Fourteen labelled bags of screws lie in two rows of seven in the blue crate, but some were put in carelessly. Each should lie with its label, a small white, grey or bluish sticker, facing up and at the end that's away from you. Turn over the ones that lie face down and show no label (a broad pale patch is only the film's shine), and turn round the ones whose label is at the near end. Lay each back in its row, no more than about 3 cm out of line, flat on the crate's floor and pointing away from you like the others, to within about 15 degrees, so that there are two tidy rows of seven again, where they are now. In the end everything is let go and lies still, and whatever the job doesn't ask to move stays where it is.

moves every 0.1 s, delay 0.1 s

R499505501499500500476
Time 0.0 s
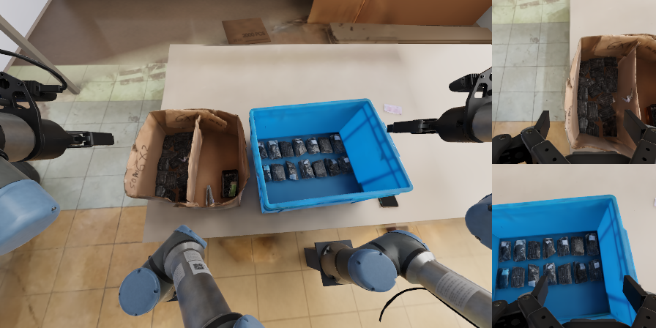C567 R614606323497586551600500505088 L406606306494587549600503508087

R497510502498500500476
R494523504494499500477
R491533505491498499492
R488550507487498499500
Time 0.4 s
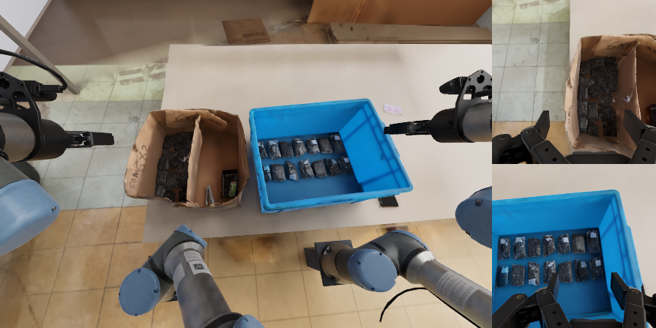C567 R612613325497589545600500506064 L406606306494587549600503508087

R486559508486498499500
R485569509485498499500
R485571509485497499500
R485574509484497498500
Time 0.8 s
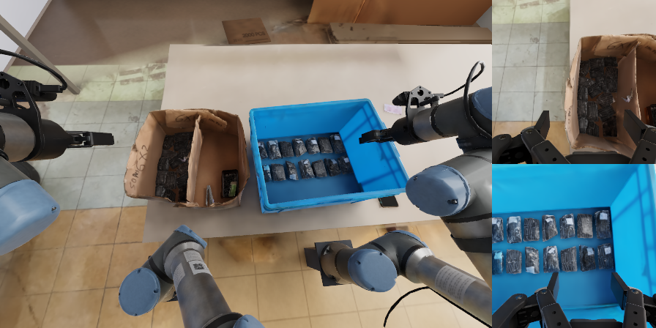C567 R607637328497596528600500509064 L406606306494587549600503508087

R485574509484497498500
R485574508485498498500
R485574508486498498500
R488573506489498499500
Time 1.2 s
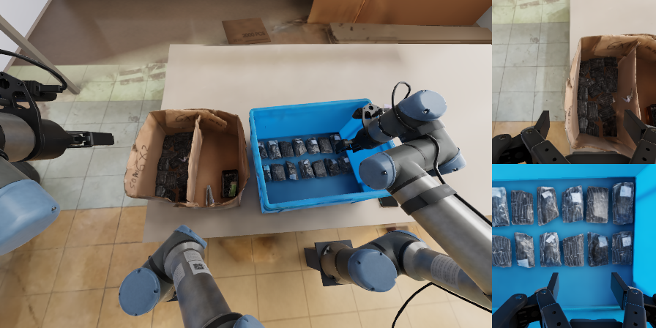C567 R601664331499600509599500512064 L406606306494587549600503508087

R491572505491498499500
R495563502494499499500
R497555502497500499500
R499539500
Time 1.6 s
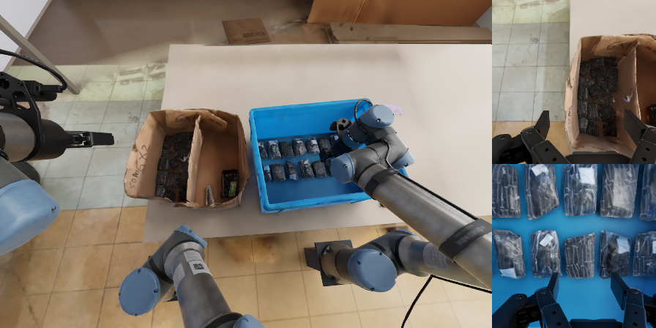C567 R599688332500600500599500513064 L406606306494587549600503508087

R499530500
R500515500
R500508500
hold
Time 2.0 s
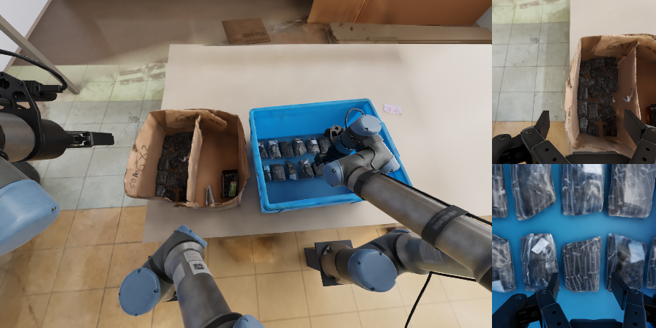C567 R598695332500600500599500513064 L406606306494587549600503508087

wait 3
R500505500500499500500
R500510499500498500500
R500517499
R500521499
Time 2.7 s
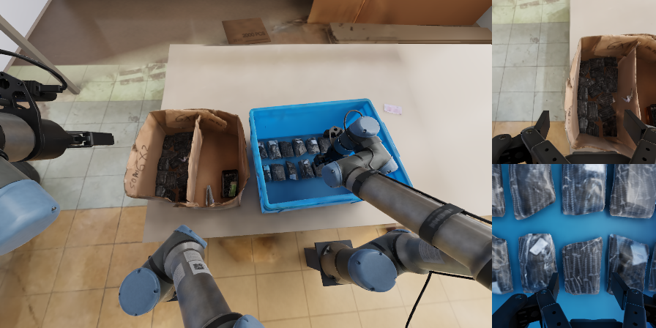C567 R599698332500600500599500515064 L406606306494587549600503508087

R500520499
R500517499
R500514500
R499515500
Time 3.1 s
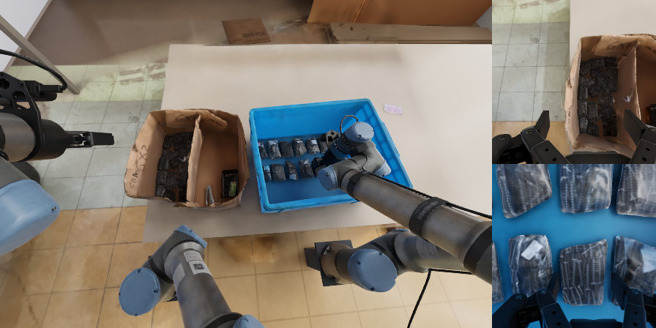C567 R599705332500600500599500515064 L406606306494587549600503508087

R499511500
R500508500
R500502500500499500460
R500500500499499500460
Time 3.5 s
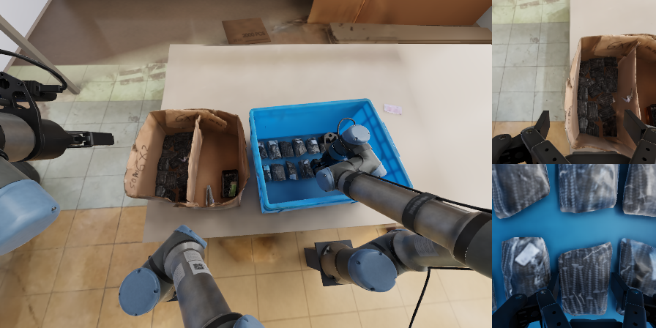C567 R598708332500600500599500515063 L406606306494587549600503508087

R500499500500499500460
R500499500500500500460
R500500500500500500460
R500499500500500500460
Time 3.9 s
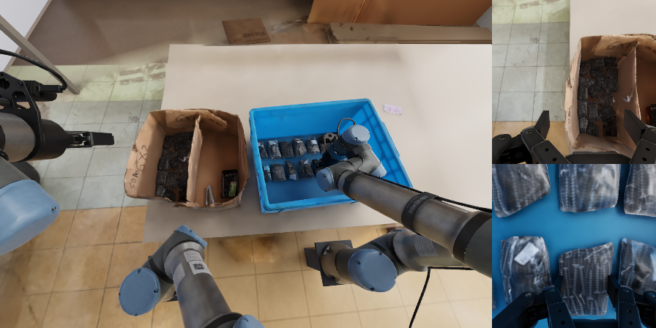C567 R599708332500600500599500516051 L406606306494587549600503508087

hold
hold
hold
hold
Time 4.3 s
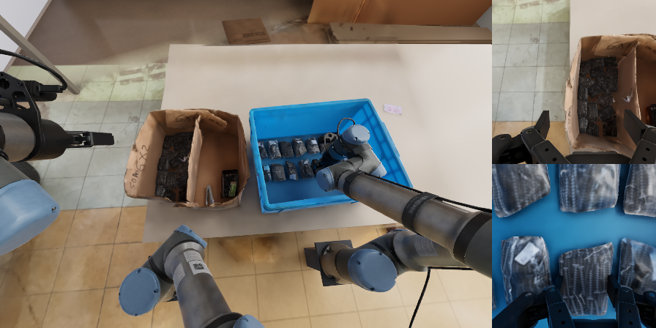C567 R599708332500600500599500516051 L406606306494587549600502508087

R500496500 L504500501501501500500
R500491500 L509501502502502500500
R499479500 L522502504505505500500
R499471501 L531503506507507501500
R495456502500501500490 L546503509510511500487
R492448502 L555504511511513500487
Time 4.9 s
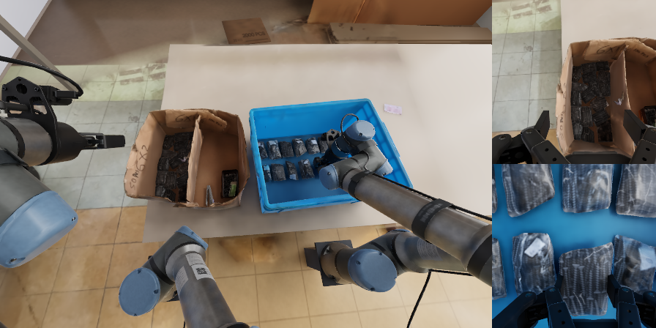C567 R598698332500600500599500516051 L416607308498582556600503500087

R485436503500507500490 L568505512514516499487
R481433504500511500490 L574506513516517499500
R475430505500519500490 L579505514517519497500
R472431506500524500490 L579505514516519496500
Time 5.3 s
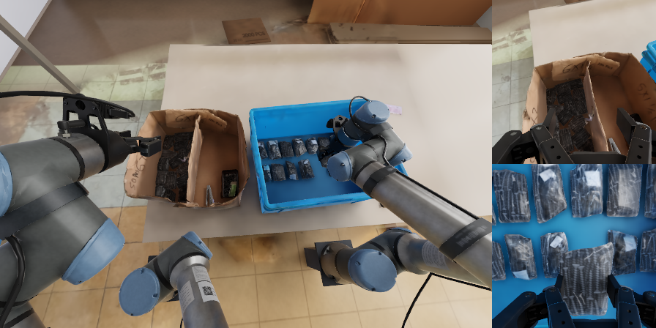C567 R592674333500600500600500503051 L442609313513570570598503479074

R470431506500529500490 L580506514516519494500
R470430506501529500490 L579507514516518494500
R470430505501530500490 L580507514515519492500
R470430505500530500490 L579507514514519492500
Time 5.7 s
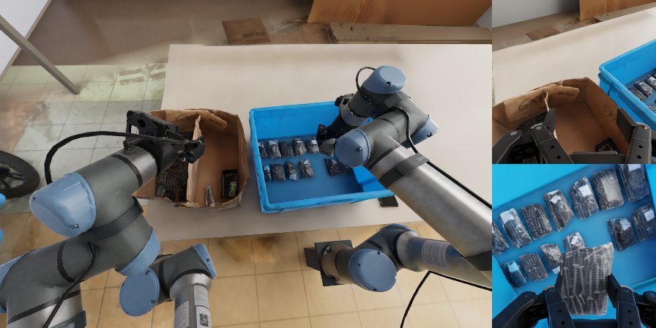C567 R581649335500600500594500467051 L471611318535553577590503457074

R470435506500530501490 L580507513513519491500
R470440506500530500490 L579507513513519490500
R471452505500530500490 L580507513512519489500
R473460505500530500490 L579508513512519488500
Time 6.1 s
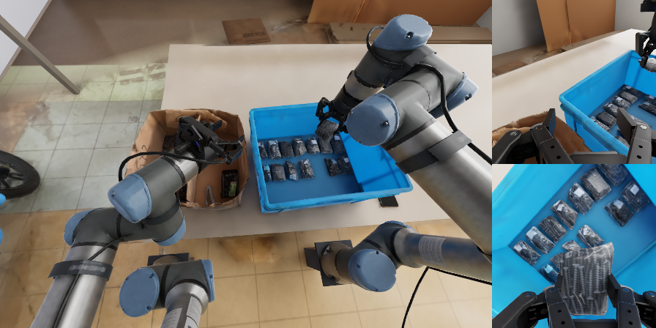C567 R570626337500600500574500433051 L500613323560533573577502436074

R478475504500526500490 L579507512511519488500
R481482504500523500490 L578506513511519487500
R487493503499516500490 L571505512509517488500
R491497502500511500490 L565506510507515489500
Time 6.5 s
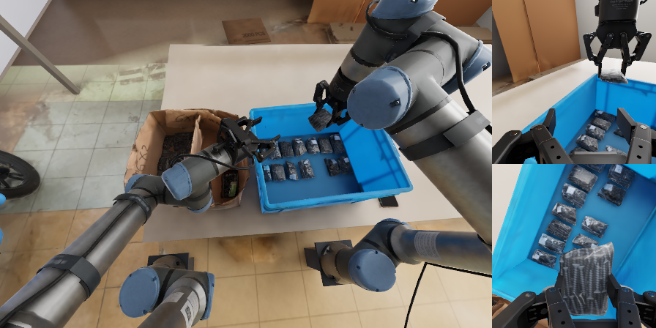C567 R563618339500600500551500414051 L529615328579513560560501420074

R496501501500505500490 L550504507505512491500
L541504506504510492500
L525502504503506495500
L518501503502504497500
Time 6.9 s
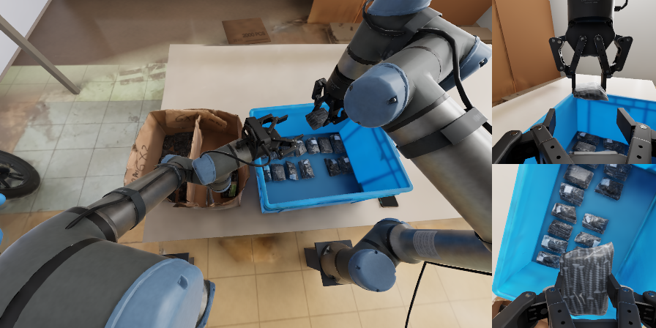C567 R562618339500600500548500412051 L545616330587501549549500413074

L507500501
L504500501
hold
hold
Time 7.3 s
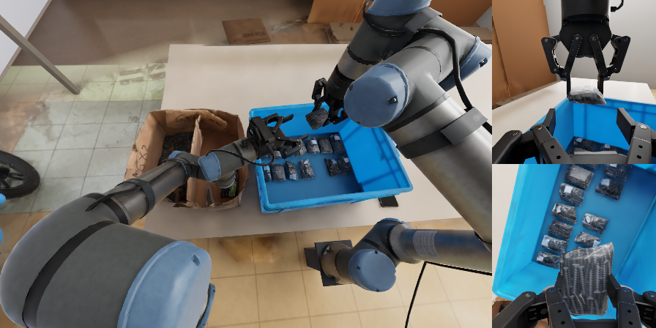C567 R562618339500600500547500412051 L547616330588500548548500412074

L506500503
L512500505
L524499511
L531498514
L529498513
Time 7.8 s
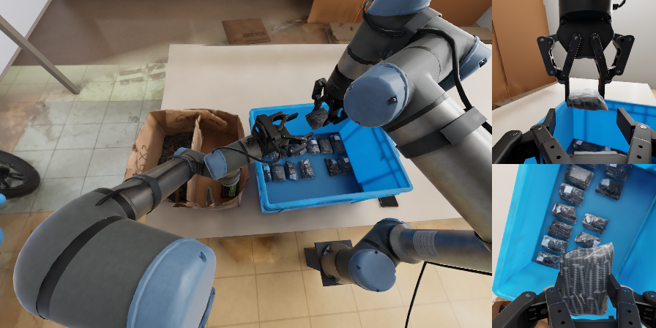C567 R562618339500600500547500412051 L554616334588500548548500412074

L521499509
L510500504499500500460
L504500502500500500460
L500500500500500500460
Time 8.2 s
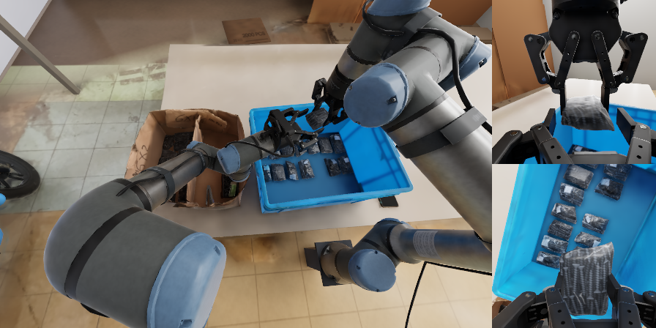C567 R562618339500600500547500412051 L559616336588500548548500412059

L499500500500500500460
L500500499500500500460
L500500499500500500460
L500500500500500500460
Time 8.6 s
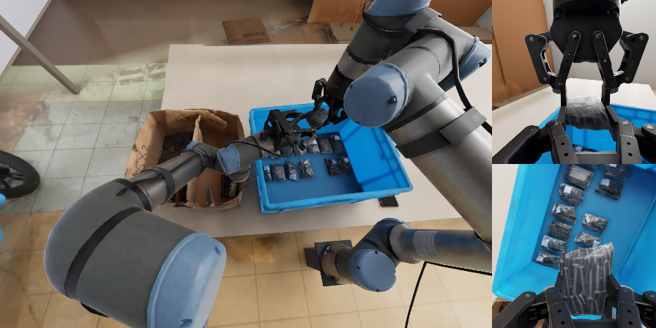C567 R562618339500600500547500412051 L559615336588500548548500412049

hold
R500499500500500500522
R500499500500500500522
R500493500500500500522
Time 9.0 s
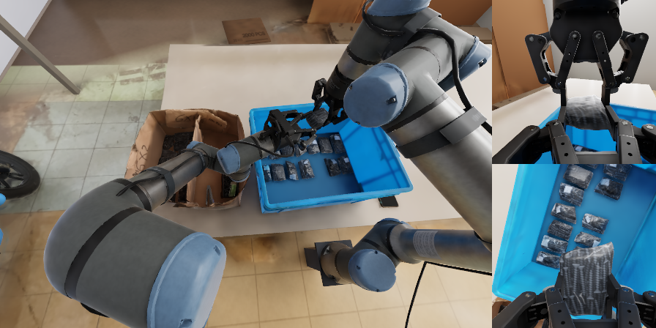C567 R562618339500600500547500412056 L559616336588500548548500412049

R500487499500500500516
R500476499
R500468499
R500471500 L500500500491500495490
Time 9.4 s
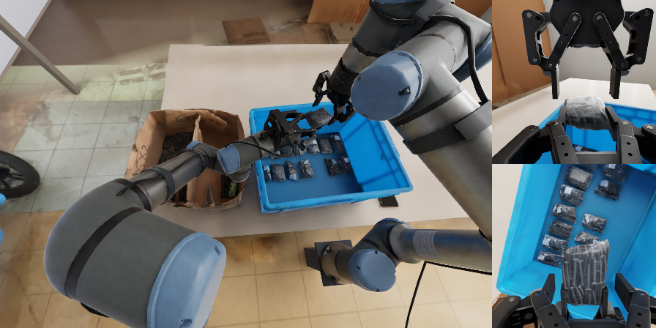C567 R562611339500600500547500412072 L559616336588500548548500412049

R500479500 L500500500483500490490
R500491500 L500500500466500481490
R500496500 L500500500456500476490
L500501500446500470490
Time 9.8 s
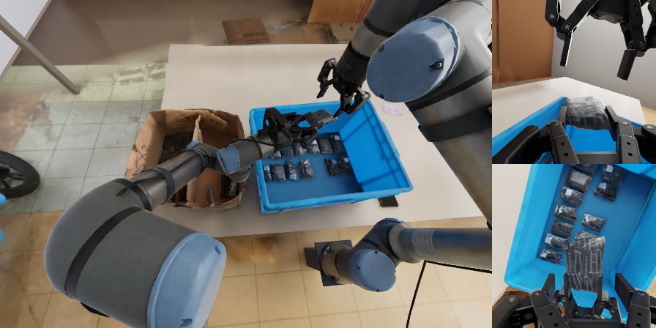C567 R562605339500600500547500412072 L559615336588500548544459420049

L499500500444500469490
L499500500442500468490
L500501501441500468490
L500500501441500468490
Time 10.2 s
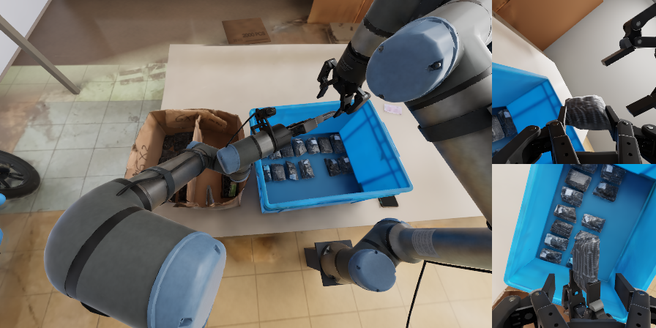C567 R562605339500600500547500412072 L559615336588500548515405473049

L500500501441500468490
L500500500442500468490
L499500500442500468490
L499500500442500468490
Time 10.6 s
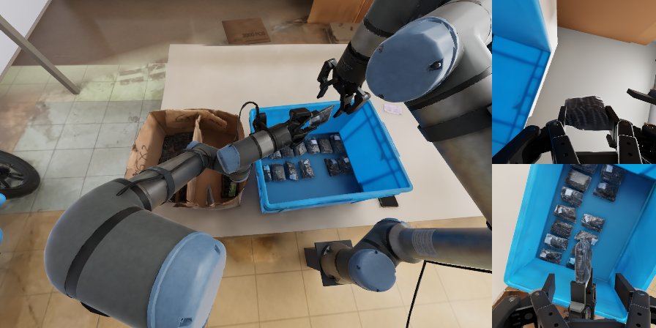C567 R562605339500600500547500412072 L559615336588500548475414545049

L500501500441500468490
L500501501446500470490
L500501501451500473490
L500501500466500481490
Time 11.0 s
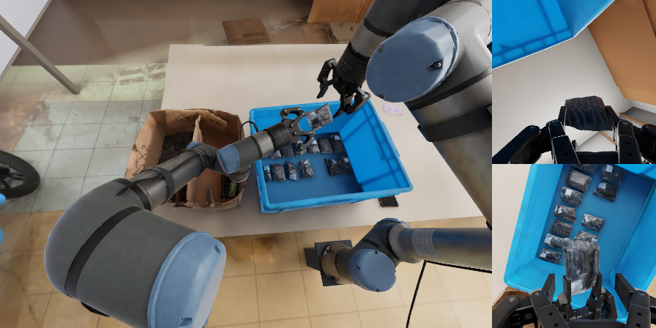C567 R562605339500600500547500412072 L559615336588500548453478586049

L500501500477500488490
L500500500490500495490
L500500500496500498490
hold
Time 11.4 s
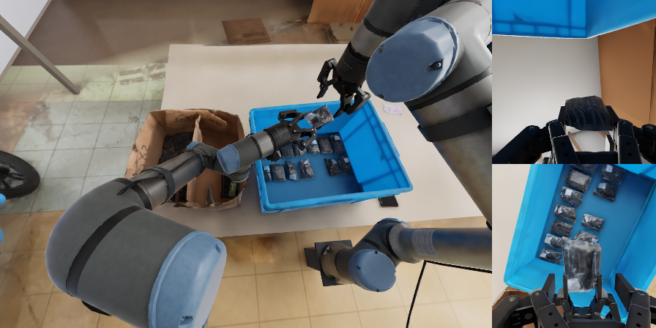C567 R562605339500600500547500412072 L559616336588500548452500588049

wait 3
R500503500
R500507500
R500516500
R500522500
R500526499
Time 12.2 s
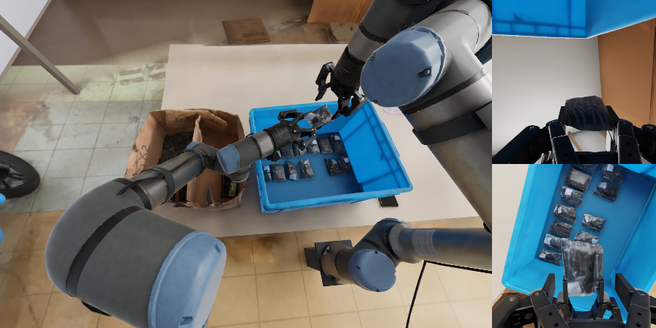C567 R562610339500600500547500412072 L559615336588500548452500588049

R500526499
R500520499
R500514500
R500505500500500500460
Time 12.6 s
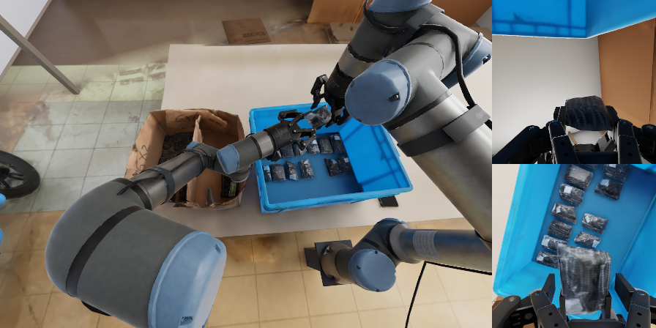C567 R562618339500600500547500412072 L559615336588500548452500588049

R500500500500500500460
R500498500500500500460
R500499500500500500460
R500500500500500500460
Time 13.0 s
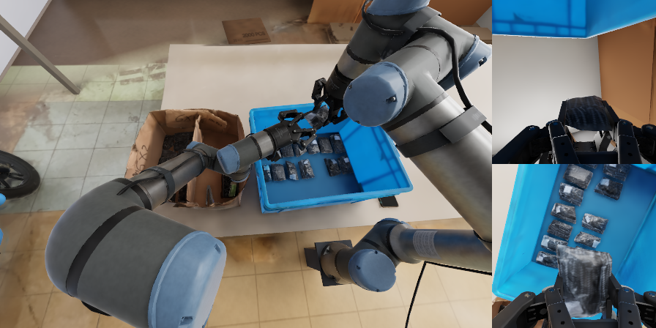C567 R562618339500600500547500412052 L559615336588500548452500588049

R500500500500500500460
R500500500500500500460 L500501499500500500526
L499501499500500500526
L493500496500500500526
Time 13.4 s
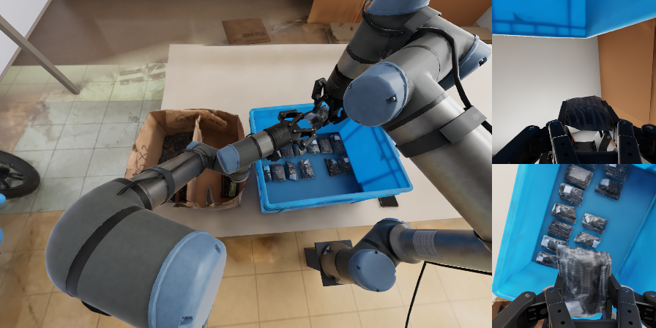C567 R562618339500600500547500412051 L559615336588500548452500588054

L487500493500500500520
R500501500 L473499486500500500508
R500502500 L463500480
R503511499 L452499479
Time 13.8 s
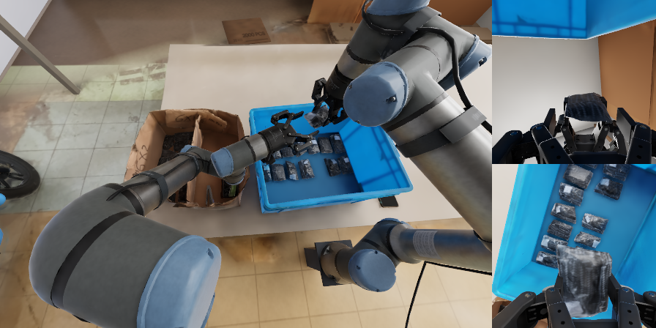C567 R562618339500600500547500412051 L551616331588500547453500588074

R506520499 L448500481500498500500
R515534497500510500490 L438499493500494500500
R520542497500520500490 L431500502500491500500
R529556494500541500490 L431499519500489500500
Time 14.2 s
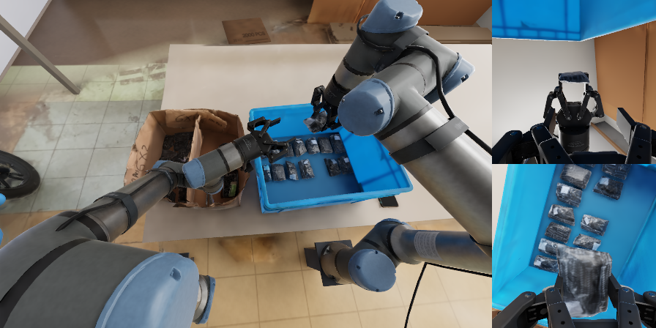C567 R566629338500600500537500407051 L529615328585500552448500585074

R533563494500555500490 L438500528500488500500
R537569493500567500490 L443500536500487500500
R537569494500567500490 L444500536500487500500
R537569493500567500490 L450500533500489500500
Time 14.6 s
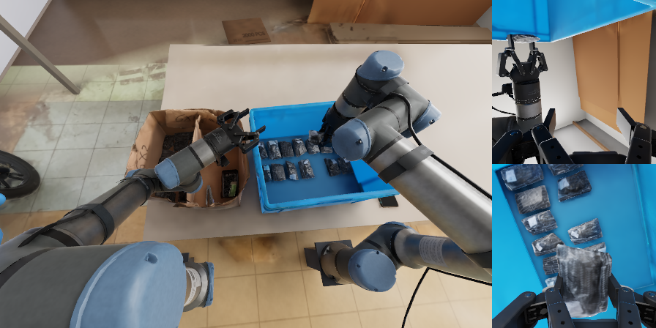C567 R579654336500600500463500407051 L508616339576500565435500576074

R537569493500567500490 L455500530500490500500
R536570493500564500490 L471500521500493500500
R535571493500561500490 L481500513500495500500
R529568494500541500490 L493500505
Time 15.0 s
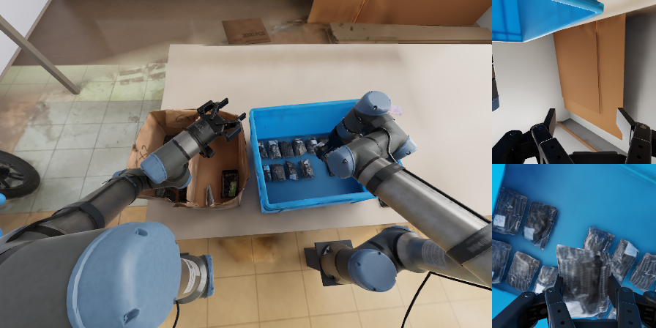C567 R592679334500600500407500464051 L496615347569500572428500569074

R524564495500523500490 L496501503
R514553497500506500490
R509544498
R503530499
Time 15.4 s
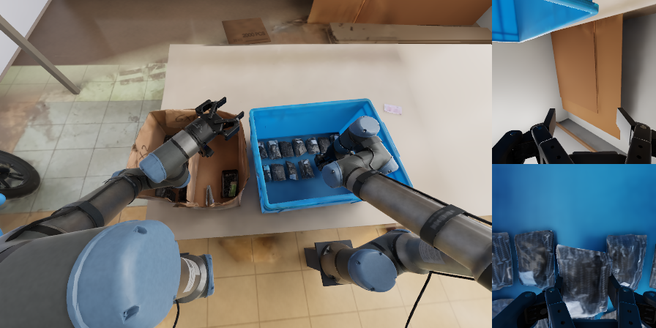C567 R598700332500600500401500484051 L495615348569500572428500569074

R502523499
R501514500
R501512500
R501507499500500500514
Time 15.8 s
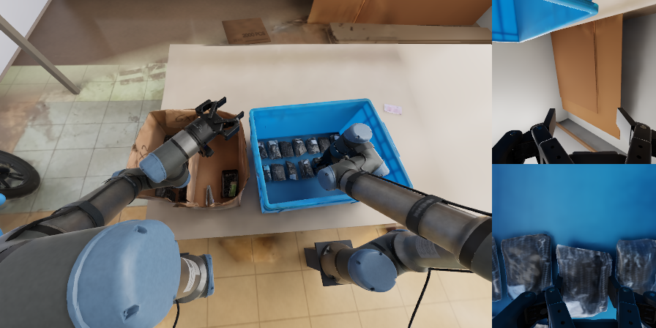C567 R598706333500600500401500484051 L495615348569500573427500569074

R500505499500500500512
R500502499500500500512
R500502500500500500507
hold
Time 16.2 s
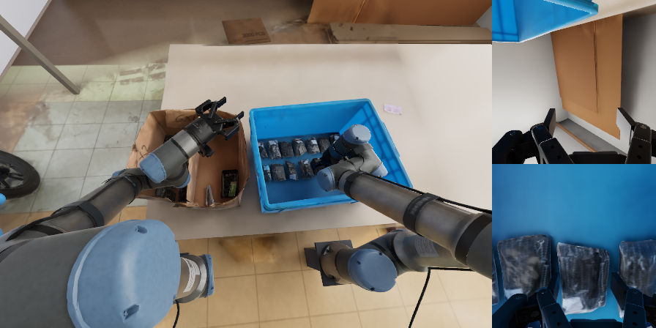C567 R598708332500600500401500484064 L495615348569500573427500569074

hold
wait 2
R500494499
R500487499
R501477503
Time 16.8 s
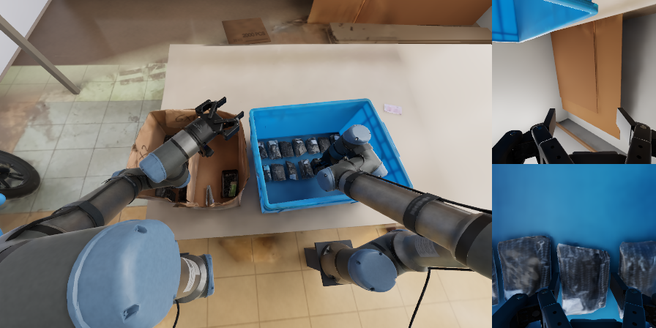C567 R599706332500600500401500484063 L495615348569500573427500569074

R502472507
R510473528500502500500
R517478547500504500500
R524489565500505500500
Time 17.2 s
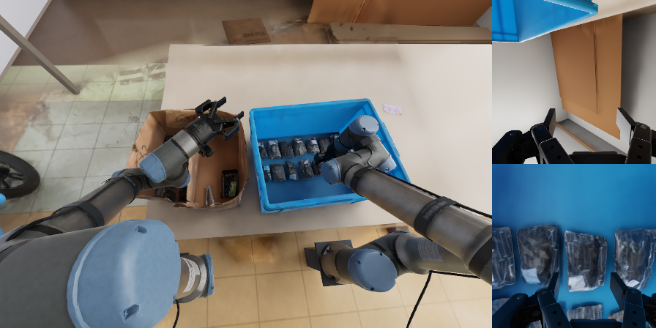C567 R602697341500600500401500486063 L495615348569500573427500569074

R526496568500505500500
R524500560500504500500
R520500550500503500500
R511500527
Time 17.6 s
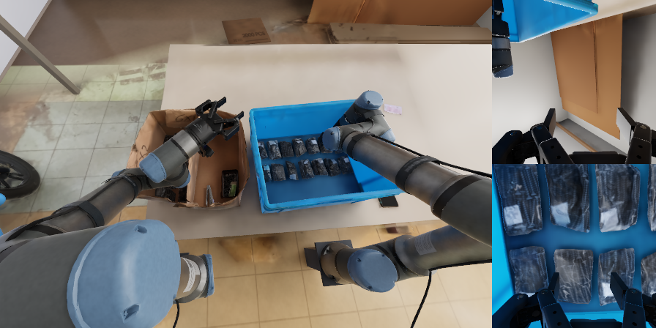C567 R610696363500600500400500491063 L495615348569500573427500569074

R505500512
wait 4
R500504500
R501508499
R501516498
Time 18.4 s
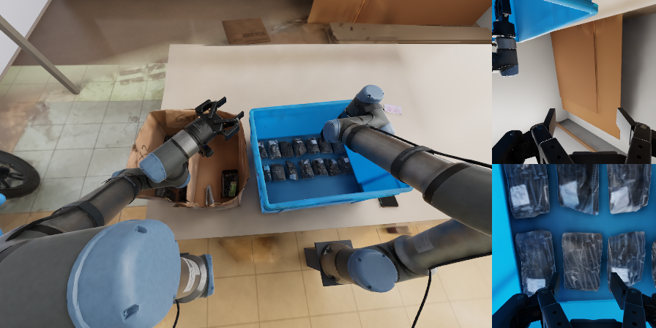C567 R611697366500600500400500491063 L495615348569500573427500569074

R501521497
R501521498
R500517499
R500515500
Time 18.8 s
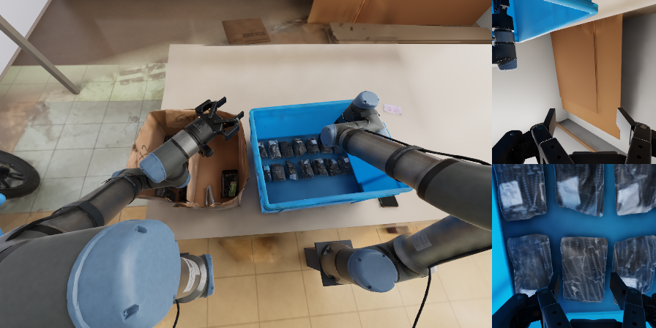C567 R612703365500600500400500491063 L495615348569500573427500569074

R500516499
R500513499
R500509499
R500504500500499500460
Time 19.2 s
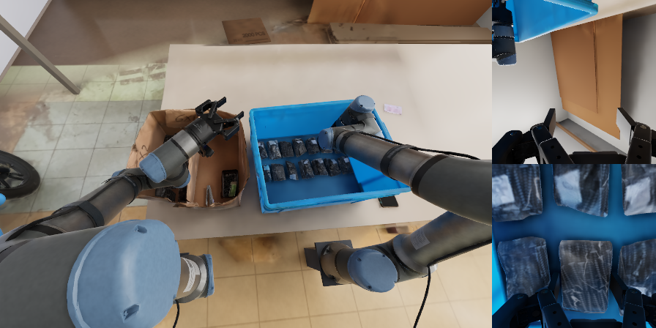C567 R612708365500600500400500491063 L495615348569500573427500569074

R500501500500499500460
R500500500500500500460
R500500499499500500460
R500500499499500500460
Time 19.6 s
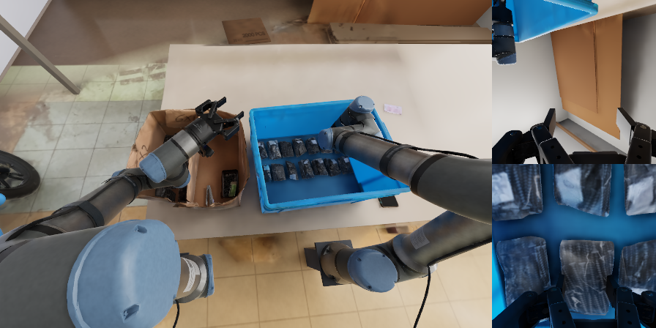C567 R612708365500600500400500491048 L495615348569500573427500569074

R500500499500500500460
hold
hold
hold
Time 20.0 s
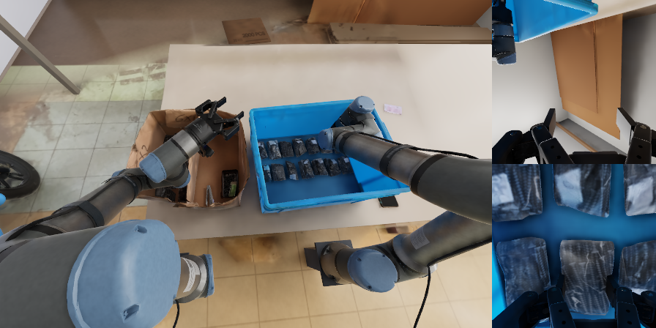C567 R612708365500600500400500491048 L495615348569500573427500569074

hold
R500496500
R500491500
R499479501
R498470501
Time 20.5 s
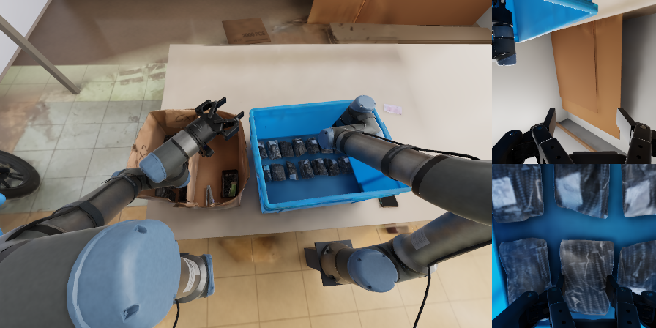C567 R612705365500600500400500491048 L495615348569500573427500569074

R493456498500499500490
R488447495500498500490
R480436491500490500490
R475432488501482500490
